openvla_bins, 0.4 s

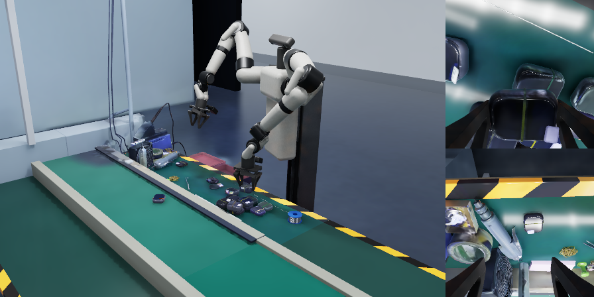R -136 -120 2254, -24 96 14, 64 27 -72, 56. L 102 157 1833, 0 94 34, 88 16 -45, 55. Camera 842, 0 -94 -34

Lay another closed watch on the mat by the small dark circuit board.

128 128 128 128 128 128 161 101 116 161 129 90 114 40
